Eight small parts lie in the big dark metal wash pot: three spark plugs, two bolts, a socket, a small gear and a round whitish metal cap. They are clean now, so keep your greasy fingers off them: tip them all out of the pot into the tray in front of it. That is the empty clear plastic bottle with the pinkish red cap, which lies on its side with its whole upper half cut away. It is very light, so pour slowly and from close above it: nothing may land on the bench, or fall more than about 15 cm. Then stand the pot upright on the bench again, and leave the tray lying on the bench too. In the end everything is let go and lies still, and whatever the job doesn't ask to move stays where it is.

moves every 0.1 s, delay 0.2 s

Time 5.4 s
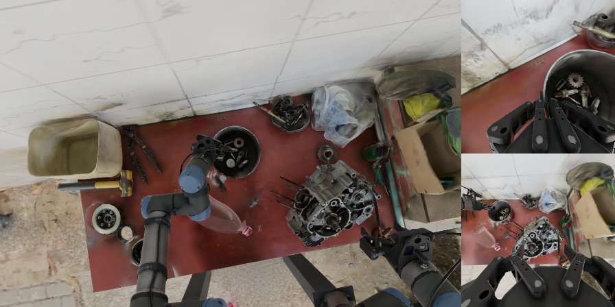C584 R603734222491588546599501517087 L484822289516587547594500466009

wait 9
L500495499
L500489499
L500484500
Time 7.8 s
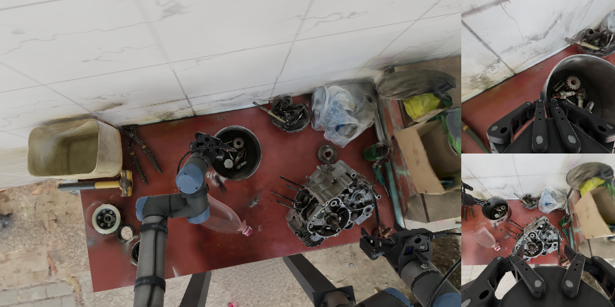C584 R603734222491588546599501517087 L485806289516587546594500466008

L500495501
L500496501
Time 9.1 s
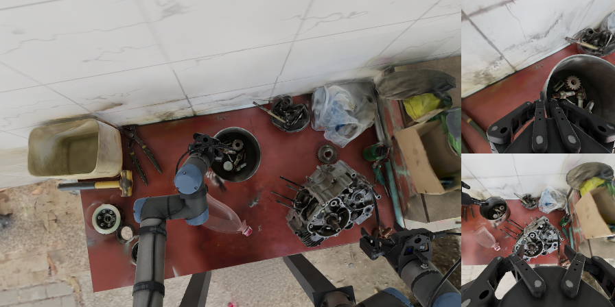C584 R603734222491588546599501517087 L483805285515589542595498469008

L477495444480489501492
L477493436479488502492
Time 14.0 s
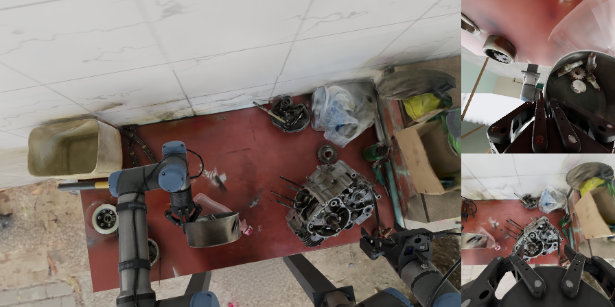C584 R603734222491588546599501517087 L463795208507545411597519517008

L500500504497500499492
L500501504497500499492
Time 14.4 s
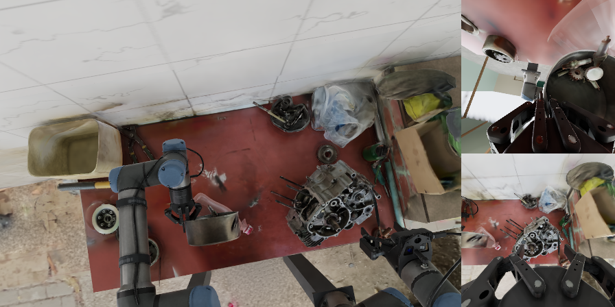C584 R603734222491588546599501517087 L463795208507542409597519517008

L500501503497500500492
L500501504497500499492
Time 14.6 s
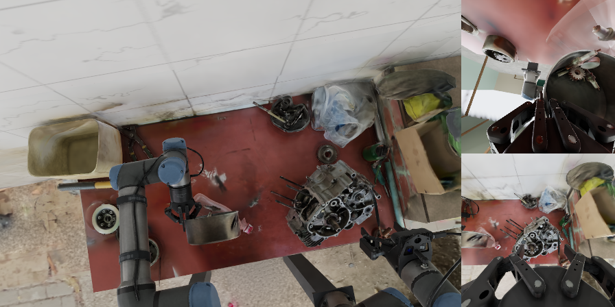C584 R603734222491588546599501517087 L463796209508540409597519516008

L500501504497500500492
L500501504497500500492
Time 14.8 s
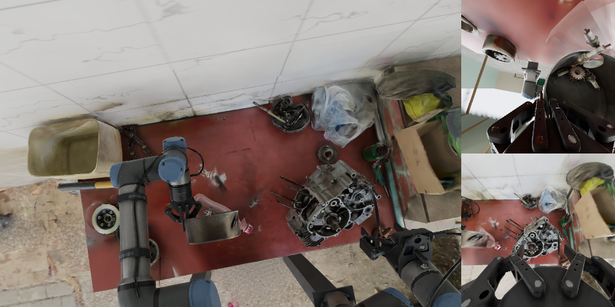C584 R603734222491588546599501517087 L462796210508538408597519516008

L500501503497500500492
L500501504497501499492
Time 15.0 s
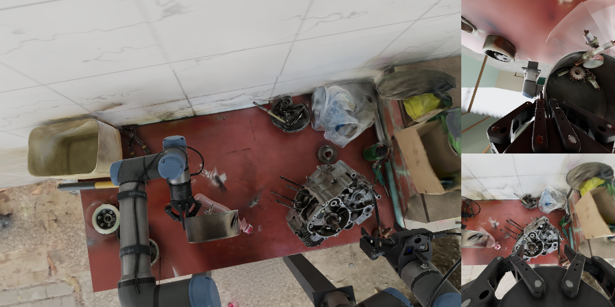C584 R603734222491588546599501517087 L462796210508536407597519516008

L501501504497501499492
L501501504496500500492
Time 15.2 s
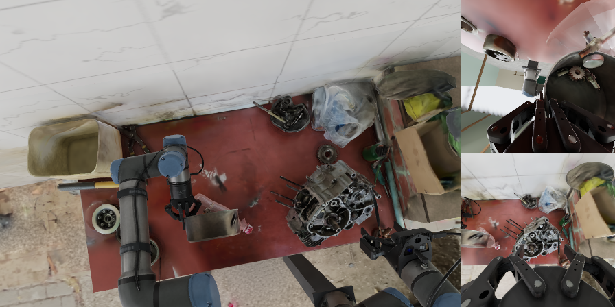C584 R603734222491588546599501517087 L462796211508534406597519515008

L501501503496500500492
L500500503497500500492
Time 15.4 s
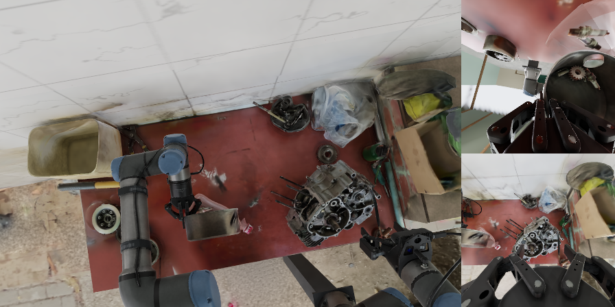C584 R603734222491588546599501517087 L462797212508532406597519514008

L500500503497500499492
L500499504497500500492
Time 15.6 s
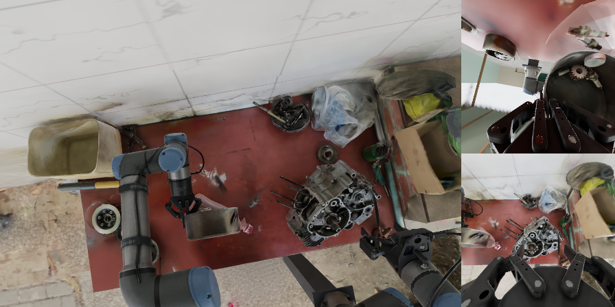C584 R603734222491588546599501517087 L462797212508530405597519514008

L500499504496500500492
L500498503496500500492
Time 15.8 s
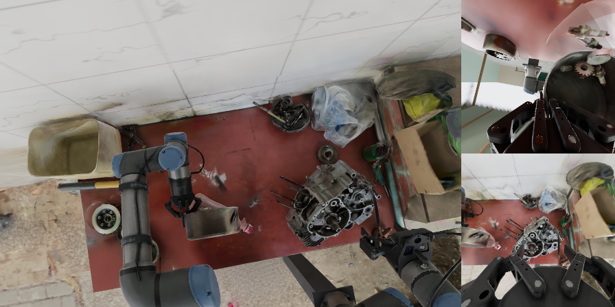C584 R603734222491588546599501517087 L462797213508528404597519514008

L500498502496500499492
L501497502495500499492
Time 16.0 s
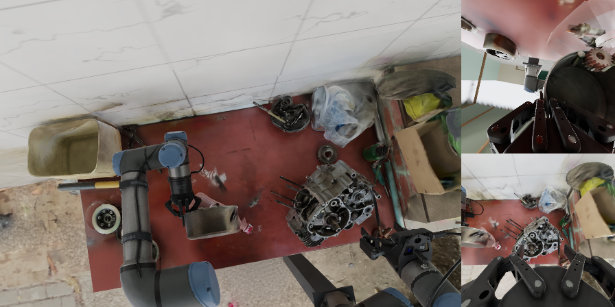C584 R603734222491588546599501517087 L462796213508525404597519513008

L501496502494500499492
L501496502493500499492
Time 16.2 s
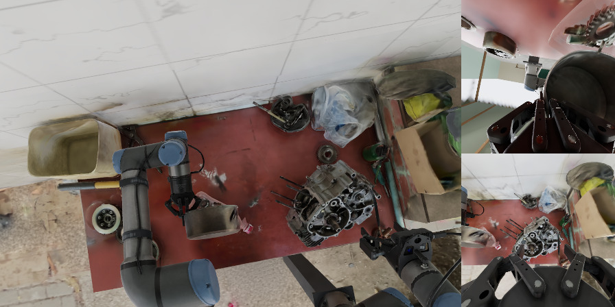C584 R603734222491588546599501517087 L462796213508523403597519513008

L500496501493500500492
L500496502493500500492
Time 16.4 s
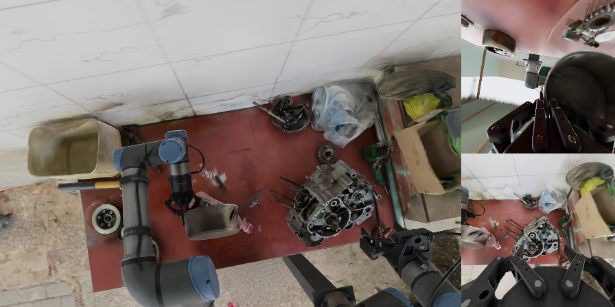C584 R603734222491588546599501517087 L462795214508519402597519512008

L500496502493500499492
L501495500495500499492
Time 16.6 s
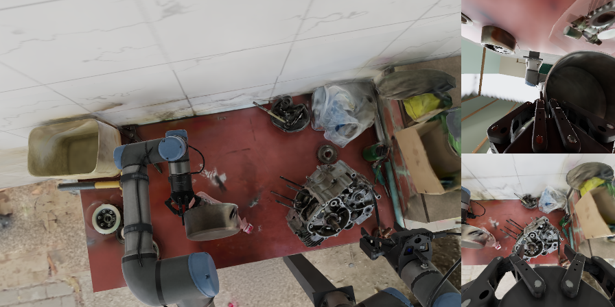C584 R603734222491588546599501517087 L462794214509514401598519511008

L501494498
L501492497
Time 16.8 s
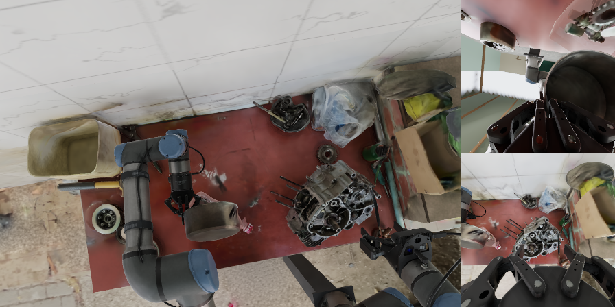C584 R603734222491588546599501517087 L462794214509510401598519510008

L501489497
L501488498506500501492
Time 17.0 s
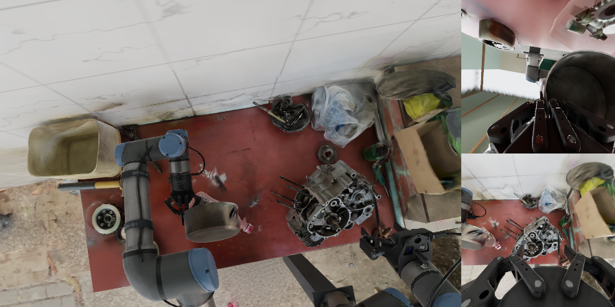C584 R603734222491588546599501517087 L462793214509509401598519510008

L501488499511500501492
L500487500516500502492
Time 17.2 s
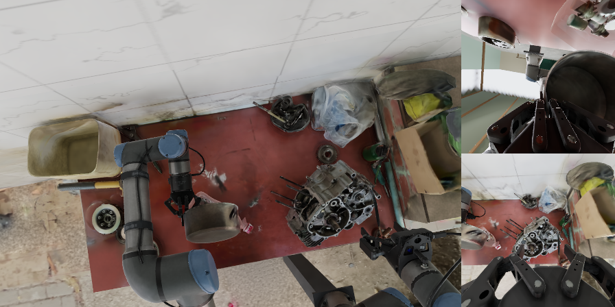C584 R603734222491588546599501517087 L462791213509509401598519510008

L500486500518500502492
L500485500520500503492
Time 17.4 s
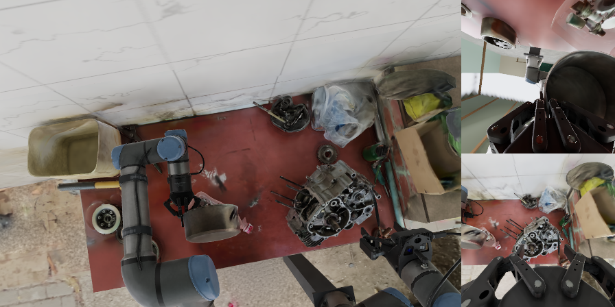C584 R603734222491588546599501517087 L462789213508520402597519512008

L501485501521500502492
L501485501521500502492
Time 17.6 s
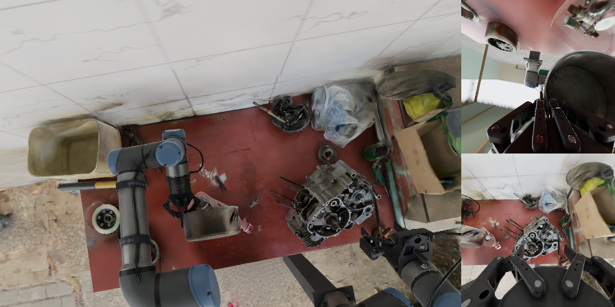C584 R603734222491588546599501517087 L462787213508529405597519514008

L501485501521500502492
L500485501522500503492
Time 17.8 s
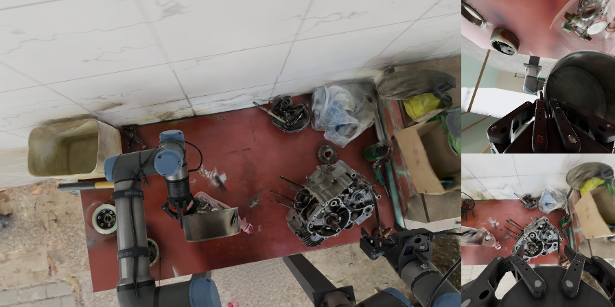C584 R603734222491588546599501517087 L462784213507544411597519517008

L500486501522500502492
L500487501522500502492
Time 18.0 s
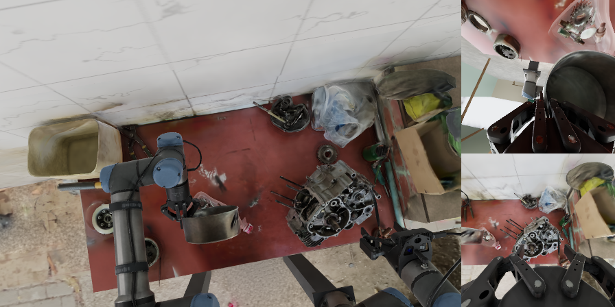C584 R603734222491588546599501517087 L462782213506553416597518519008

L500488501521500502492
L500490501520500502492
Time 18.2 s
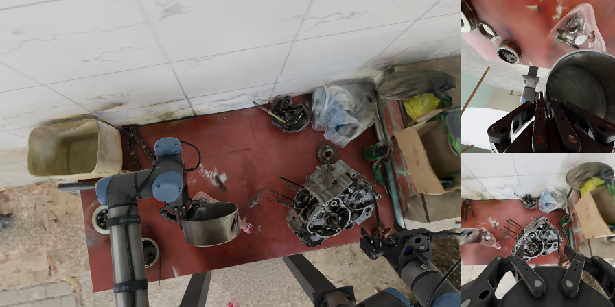C584 R603734222491588546599501517087 L462779214505567426596517522008

L500492501518500502492
L500495501511500501492
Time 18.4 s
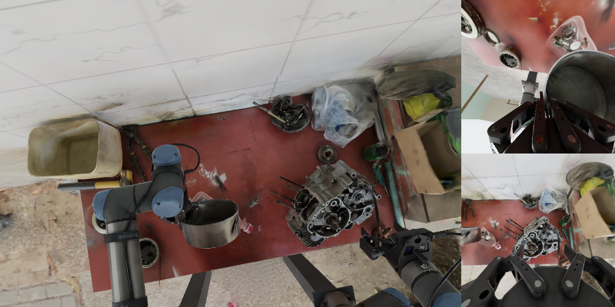C584 R603734222491588546599501517087 L462777214504576436596516524008

L501497501505500501492
hold
